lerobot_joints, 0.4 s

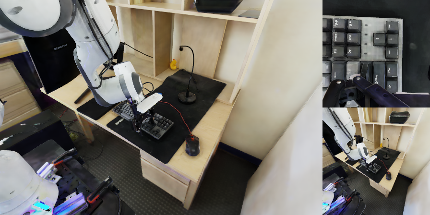R joints -35 27 27 -133 -63 143 -43, 484 -100 31, -1 -35 -94, -100 4 -1, 88. Camera 67 -469 631, 64 44 -63, 57 -82 1
{"j1.pos": -34.7, "j2.pos": 26.7, "j3.pos": 26.8, "j4.pos": -133.1, "j5.pos": -62.8, "j6.pos": 143.2, "j7.pos": -43.2, "grip.pos": 100}

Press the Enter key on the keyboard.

{"j1.pos": -36.4, "j2.pos": 22.1, "j3.pos": 30.1, "j4.pos": -131.9, "j5.pos": -49.1, "j6.pos": 138.6, "j7.pos": -44.9, "grip.pos": 99}
